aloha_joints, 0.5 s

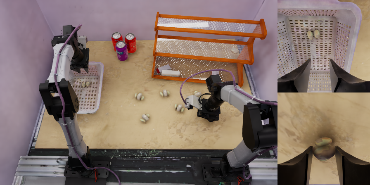R joints 9 94 55 -49 -9 -74, 262 -267 27, -1 16 -99, 99 -11 -3, 42. L joints 8 119 117 -67 2 5, 447 362 154, 34 1 -94, 3 -100 0, 36. Camera -158 29 963, 51 5 -86, 3 -100 -4
[0.132, 2.085, 2.035, -1.163, 0.036, 0.095, 0.40, 0.153, 1.644, 0.957, -0.854, -0.165, -1.299, 0.47]

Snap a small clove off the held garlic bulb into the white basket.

[-0.026, 1.856, 1.757, -1.047, 0.346, 0.190, 0.41, 0.549, 1.383, 0.916, -0.441, -0.086, -0.890, 0.00]
